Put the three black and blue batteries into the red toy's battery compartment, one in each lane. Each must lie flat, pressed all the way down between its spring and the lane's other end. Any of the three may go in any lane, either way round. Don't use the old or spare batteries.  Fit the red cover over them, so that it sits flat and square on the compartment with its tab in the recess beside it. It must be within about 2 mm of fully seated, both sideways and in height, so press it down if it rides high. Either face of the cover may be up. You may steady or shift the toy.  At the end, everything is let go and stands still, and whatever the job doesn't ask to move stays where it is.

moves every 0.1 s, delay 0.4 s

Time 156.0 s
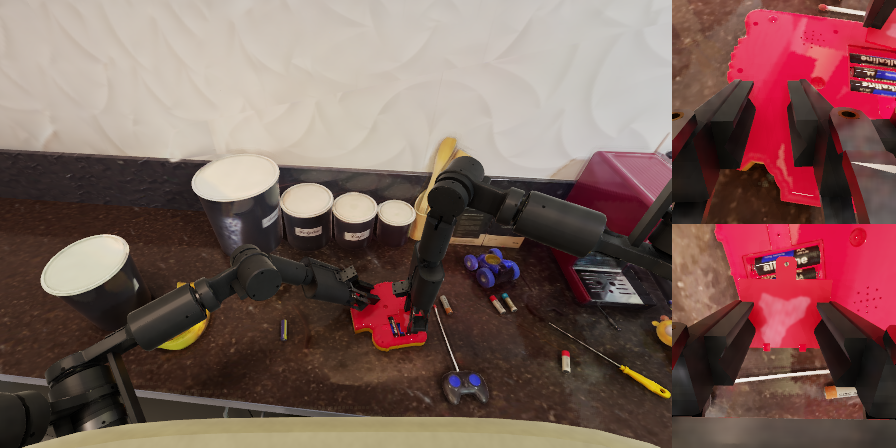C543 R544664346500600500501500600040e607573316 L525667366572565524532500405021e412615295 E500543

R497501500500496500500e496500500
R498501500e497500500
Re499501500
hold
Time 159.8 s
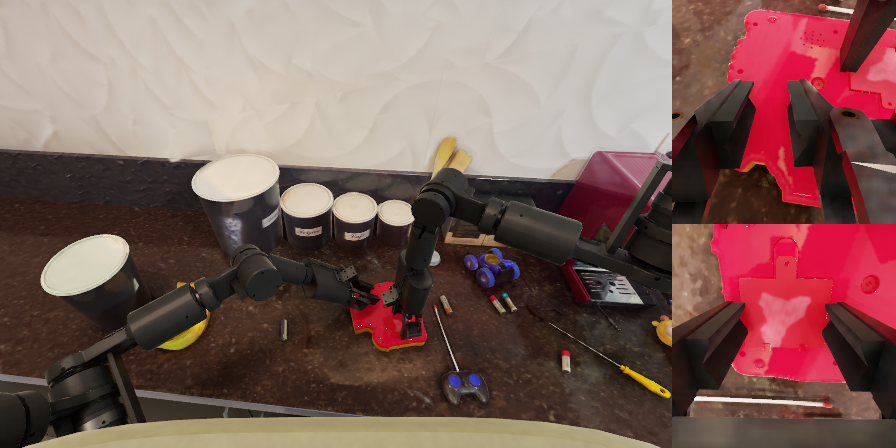C543 R539670347500600500483500599050e601576316 L525667366572565524532500405021e412615295 E500543

R498495500
R495490499
R496494499
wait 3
R501501500500500501472
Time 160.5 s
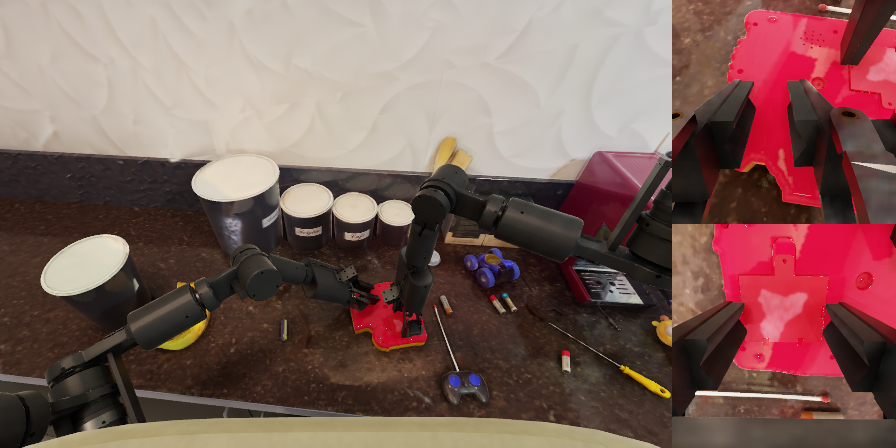C543 R539668347501600500483500599051e601575316 L525667366572565524532500405021e412615295 E500543

R500501500500500501472
R500500500500500500481
hold
R500501500500500500505
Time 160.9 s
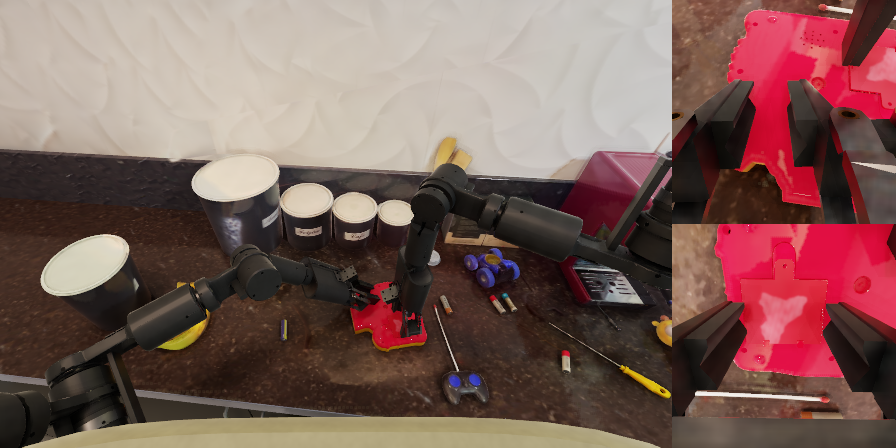C543 R539667347500600500483500599047e601575316 L525667366572565524532500405021e412615295 E500543

hold
hold
hold
R501503500
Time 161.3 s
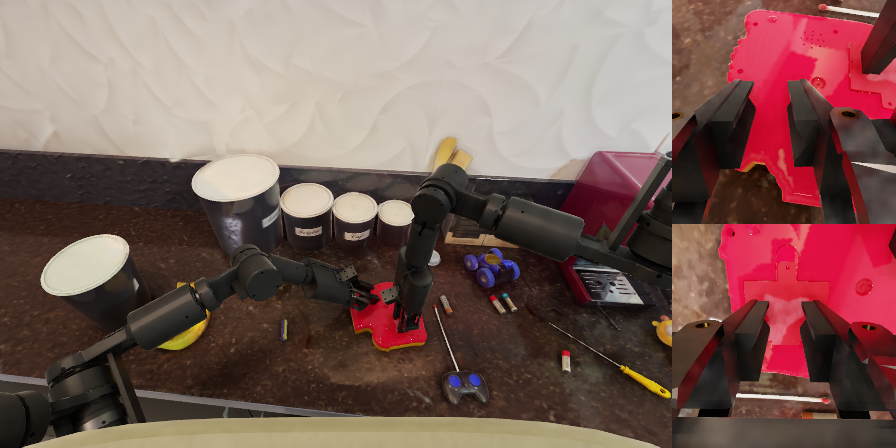C543 R539667346500600500483500599021e601575316 L525667366572565524532500405021e412615295 E500543

R501505500
R501505500
R500505500
R501505500
R501504500
R501504500
R501503500
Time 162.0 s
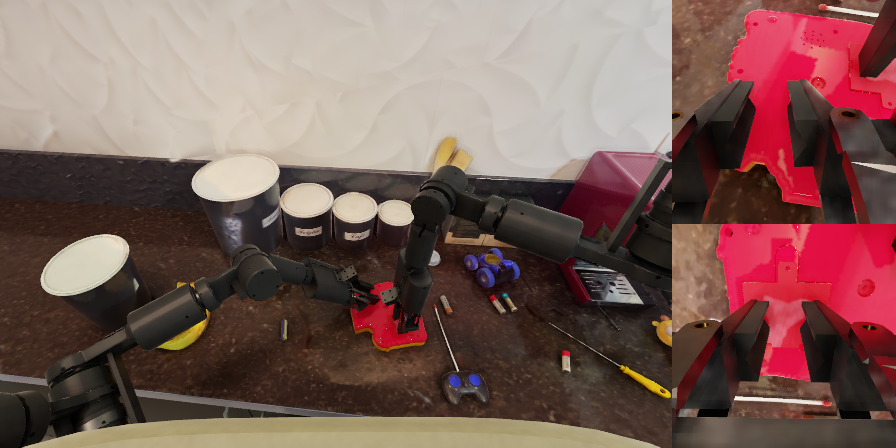C543 R539668346500600500483500599021e601575316 L525667366572565524532500405021e412615295 E500543

hold
R499496500
R499491500
R500494499
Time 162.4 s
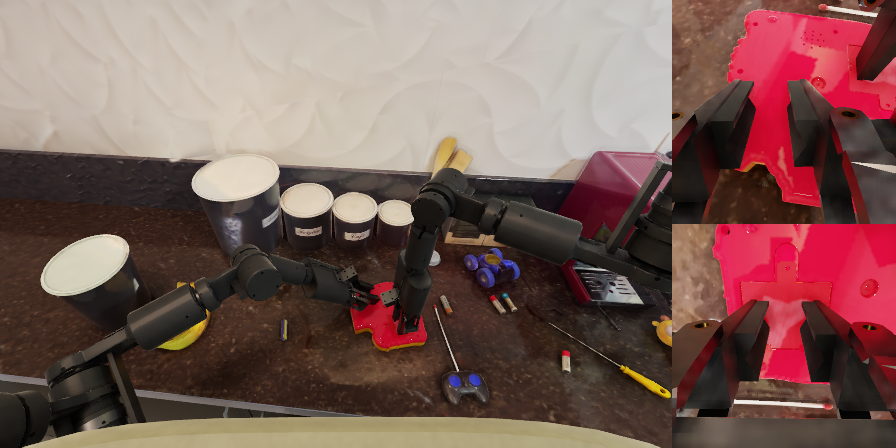C543 R539669347500600500483500599021e601576316 L525667366572565524532500405021e412615295 E500543

hold
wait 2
R500495500500500500531 L503496501
R500489500500500500531 L506492501
R500493500500500500522 L503496501
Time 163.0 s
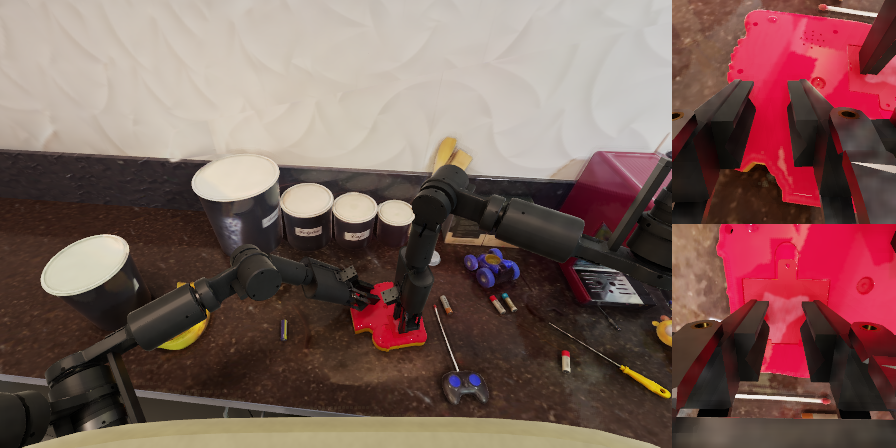C543 R539668347500600500483500599021e602575316 L525667366572565524532500405021e412615295 E500543

R500496500500500500504 L499497500
R500496500 L496498498
R500496500 L496498498
R500496500 L497498499
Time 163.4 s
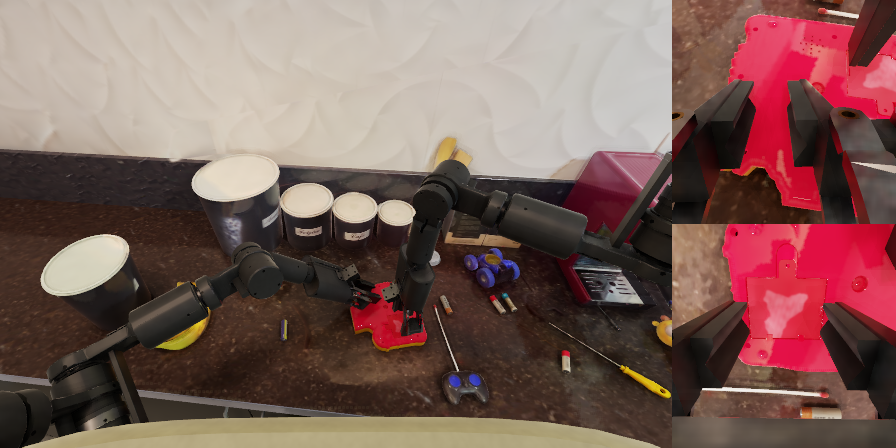C543 R539665347500600500483500599050e602574316 L525666366572565524532500405021e413615296 E500543

R500497500 L497499499
R500497500 L497499499
R500498500 L497499499
R500494500 L494496499
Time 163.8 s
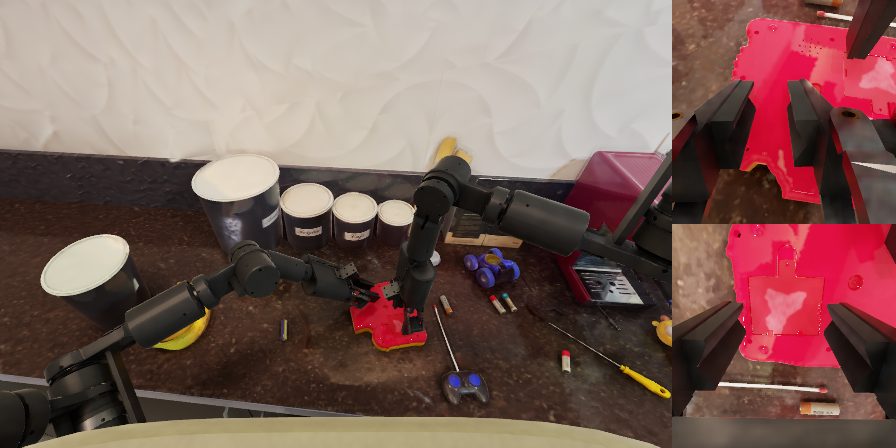C543 R539663347500600500483500599053e602573317 L524665366572565524532500405021e412615296 E500543

R500489500 L491493498
R500492500 L494495498
hold
hold
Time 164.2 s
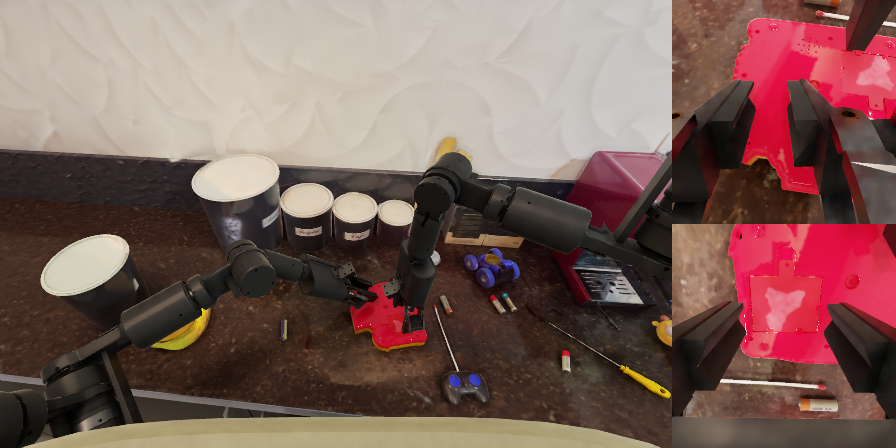C543 R539662347500600500483500599053e602572317 L523664365572565524532500405021e410615295 E500543

hold
hold
hold
hold
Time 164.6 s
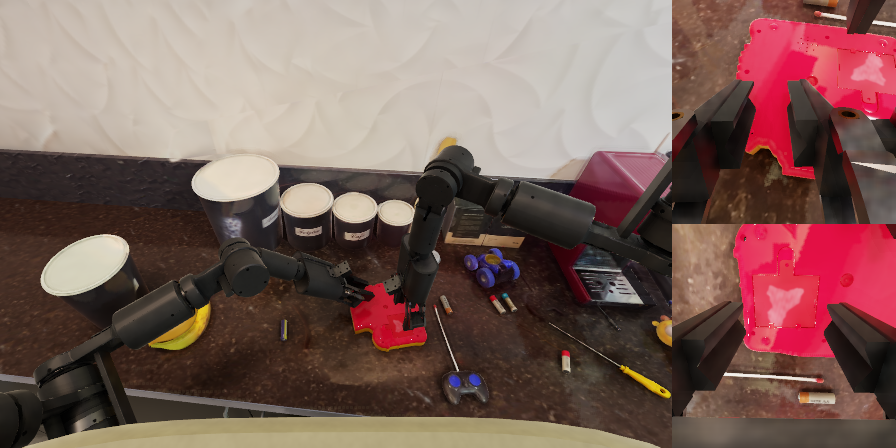C543 R539659347500600500483500599053e602570317 L521662365572566524532500405021e408615295 E500543

hold
hold
hold
hold
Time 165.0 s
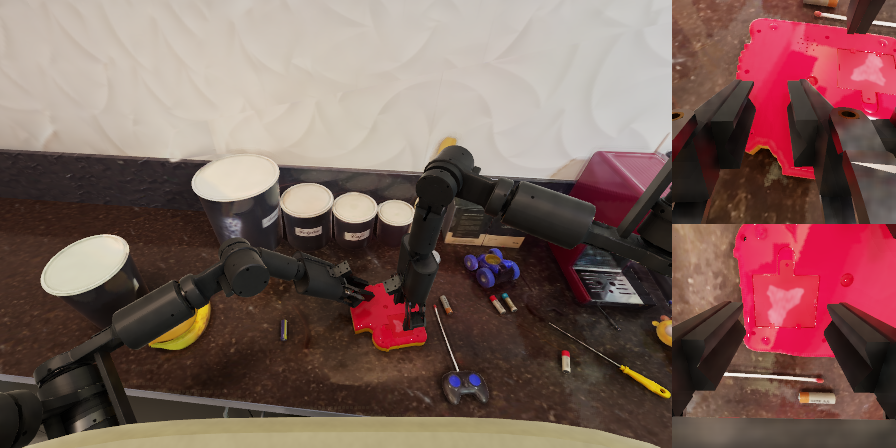C543 R539659347500600500483500599053e602570317 L521662365572566524532500405021e408615295 E500543

hold
hold
hold
hold
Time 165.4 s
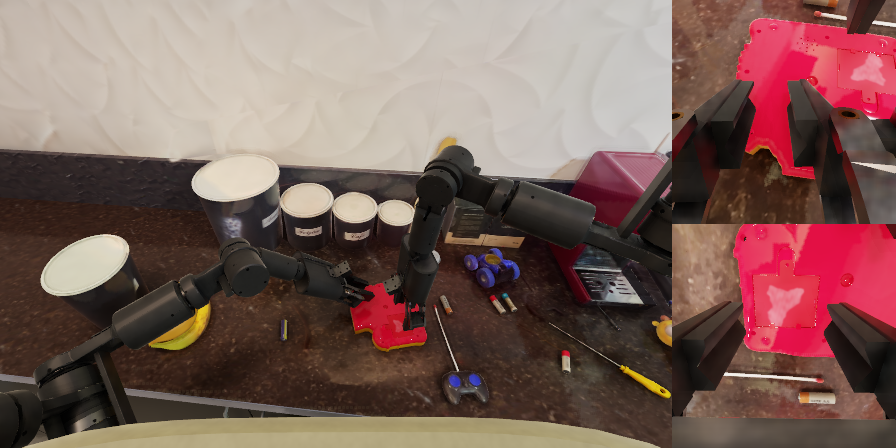C543 R539659347500600500483500599053e602570317 L521662365572566524532500405021e408615295 E500543

done
